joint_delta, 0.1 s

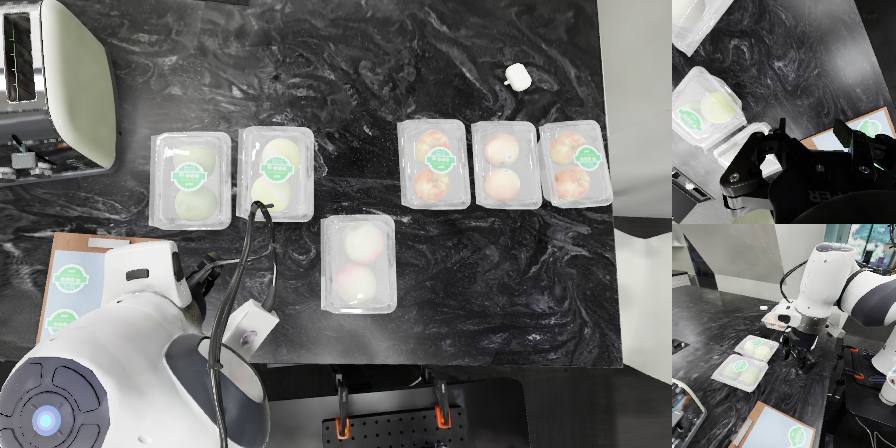R joints 27 3 11 -133 -11 144 -5, 443 321 124, 17 -1 -99, -75 65 -13, 68. Camera 461 173 700, 12 -11 -99, -6 -99 11

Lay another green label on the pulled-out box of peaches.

R519545530565526446437501
